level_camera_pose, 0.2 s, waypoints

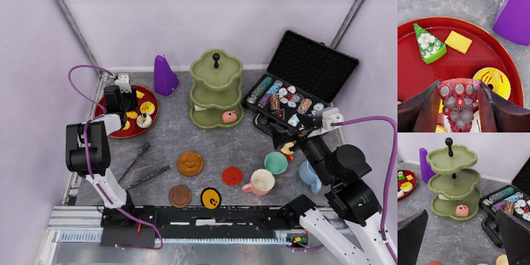R 225 576 359, -36 -4 93, 93 4 36, 87. L -329 855 660, 2 44 90, 100 0 -3, 41. Camera 954, -3 87 49, 100 3 0
R556644340464496593593504536087 L418714415502544590600500497041

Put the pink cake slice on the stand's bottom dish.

L432712410501540591600499500029
